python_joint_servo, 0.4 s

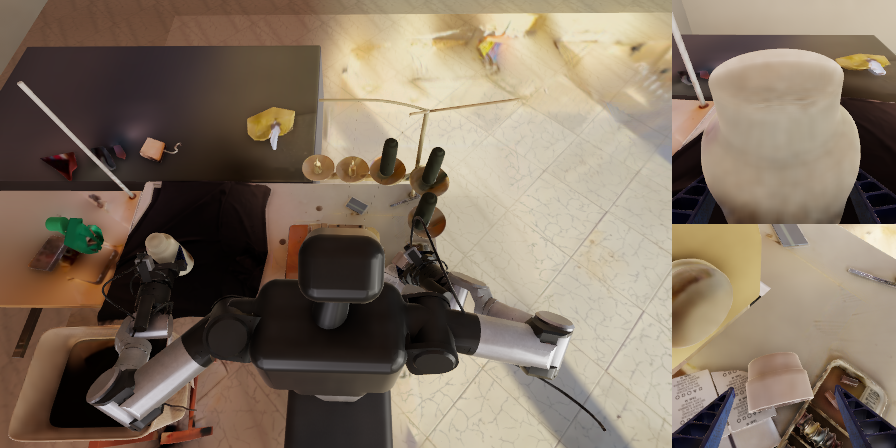R joints 13 -81 28 -133 -1 22 -47, 313 -252 78, 66 37 -65, 61 -77 18, 81. L joints 51 59 15 -104 55 -24 79, 297 563 181, 97 15 -20, 15 -99 0, 90. Camera -168 -32 1278, 46 2 -89, 2 -100 -2
right.servo_j([0.235, -1.414, 0.487, -2.313, -0.022, 0.383, -0.819])
right.gripper.move(0.081)
left.servo_j([0.888, 1.024, 0.259, -1.822, 0.959, -0.411, 1.384])
left.gripper.move(0.090)

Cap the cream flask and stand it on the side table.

right.servo_j([-0.186, -1.543, 0.757, -2.371, -0.436, 0.632, -1.041])
right.gripper.move(0.082)
left.gripper.move(0.049)
